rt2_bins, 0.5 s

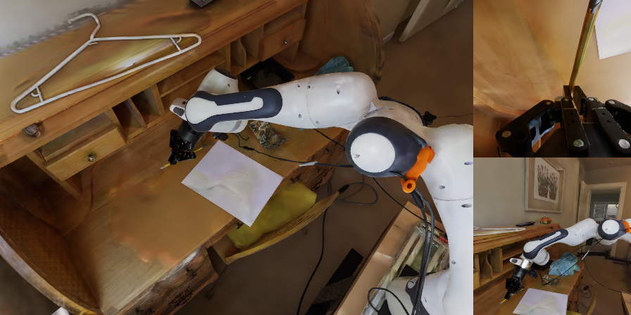R 787 150 241, 17 61 -77, -96 27 0, 6. Camera 308 364 1054, 35 -38 -86, -74 -67 0

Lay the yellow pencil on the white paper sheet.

0 128 129 127 128 128 128 255
